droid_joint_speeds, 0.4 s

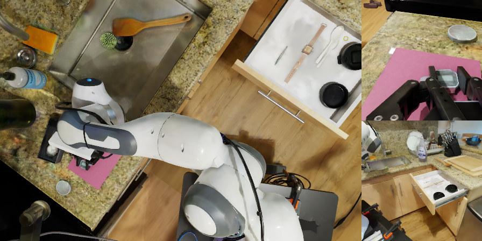R joints 24 71 52 -81 10 113 64, 133 657 21, -87 18 -46, 20 98 0, 34. Camera 424 258 850, -9 9 -99, 16 -98 -10

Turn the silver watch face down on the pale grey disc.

[-0.26, -0.21, 0.21, -0.33, -0.23, 0.23, -0.74, 1.00]
